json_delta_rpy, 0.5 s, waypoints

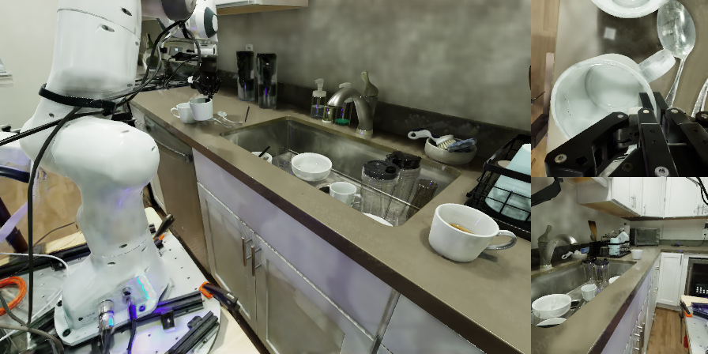R 465 466 100, -8 -2 -100, 97 21 -9, 8. Camera -21 -494 349, 55 67 -50, 77 -63 0

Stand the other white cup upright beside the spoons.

{"arm": {"position": {"x": -1.4, "y": 8.6, "z": -27.8}, "rotation": {"roll": -0.5, "pitch": 2.5, "yaw": -0.9}, "grip": 0.00}}
